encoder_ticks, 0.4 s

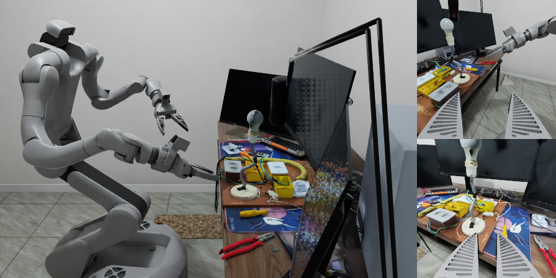R joints -68 -31 10 -109 13 -46 42, 501 -256 166, 75 47 -47, 53 -85 0, 37. L joints 92 32 -15 -142 -19 46 -51, 292 77 217, 50 -76 -42, -84 -55 -1, 104. Base. Camera 654 -1484 760, -13 93 -34, 99 13 0
1270,1692,2164,813,2199,1530,2527,37,3098,2416,1876,430,1834,2572,1466,104,0,0,2048

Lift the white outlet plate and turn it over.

1270,1692,2164,813,2199,1530,2527,39,3097,2416,1876,431,1834,2572,1466,104,20,4,2048
